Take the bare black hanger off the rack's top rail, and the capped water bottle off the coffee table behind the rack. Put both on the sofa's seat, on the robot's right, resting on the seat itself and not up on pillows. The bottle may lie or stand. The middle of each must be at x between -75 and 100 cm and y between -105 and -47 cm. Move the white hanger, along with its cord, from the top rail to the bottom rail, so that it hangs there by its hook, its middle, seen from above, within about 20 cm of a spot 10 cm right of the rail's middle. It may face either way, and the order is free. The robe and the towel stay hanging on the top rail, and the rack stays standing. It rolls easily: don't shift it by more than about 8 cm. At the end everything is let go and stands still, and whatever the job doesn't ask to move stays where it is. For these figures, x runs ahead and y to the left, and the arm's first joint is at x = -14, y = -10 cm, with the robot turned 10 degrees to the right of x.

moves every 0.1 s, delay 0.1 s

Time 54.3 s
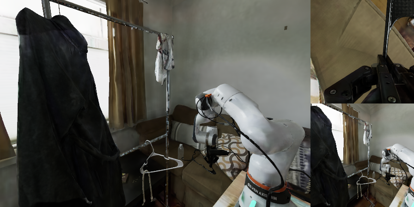C511 R619690490500600495400500499006e587531434

R512573534510497501495
R506557525506497500495
R501542519505497500495
R498526514504497500495
R498514512504497500495
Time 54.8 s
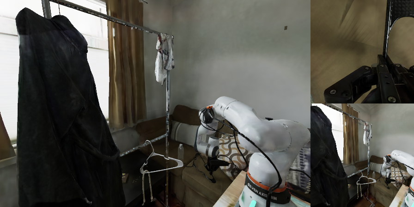C511 R623711496500600501400500499006e595551439

R499505510503498500495
R500500508503498500495
R500497506
R501496504
R501496503
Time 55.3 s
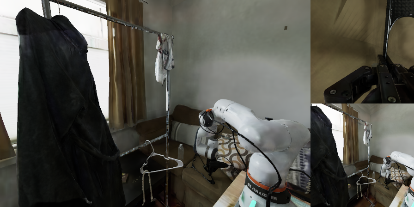C511 R622714497500600502400500498006e595555438

R501496503
R500497502
R500497501
R499497500
R499498500
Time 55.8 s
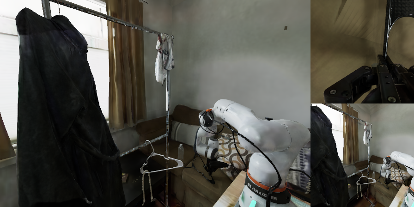C511 R623713498500600504400500497006e595555438

R499498500
R499498499
R499498499
R499498499
R499498499
R500498499
R500498499
R500498499
R500498499
R500499498
R500499498
R500500497
R500500498
hold
